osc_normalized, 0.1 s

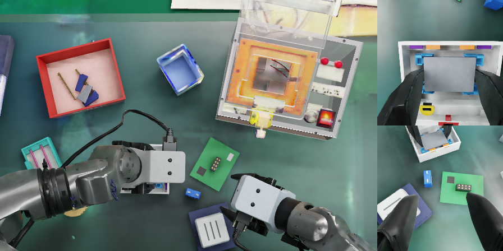R 174 -93 92, 29 68 -67, 92 -40 -1, 48. L 218 40 19, 2 -29 -96, -100 3 -3, 50. Camera 169 -15 859, 15 -2 -99, -1 -100 1

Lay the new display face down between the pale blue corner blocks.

[0.000, 0.000, 0.000, 0.000, 0.000, 0.000, -0.17, -0.001, 0.001, -0.007, 0.002, -0.007, -0.005, -0.13]
